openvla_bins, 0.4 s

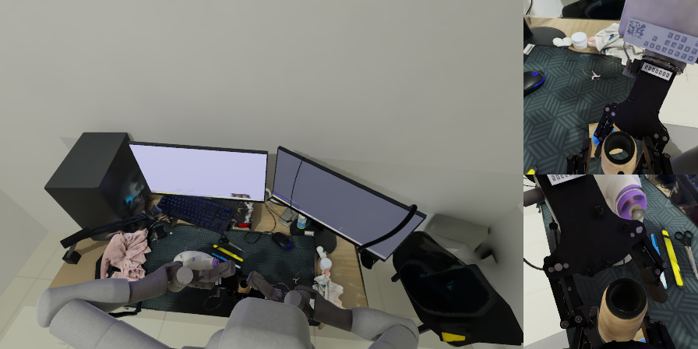R -69 467 1015, -75 12 65, 44 -65 62, 49. L -66 434 983, 82 33 47, 9 74 -67, 62. Camera 1168, 3 -68 -73

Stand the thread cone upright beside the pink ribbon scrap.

128 128 128 128 128 128 133 126 127 127 128 127 127 239
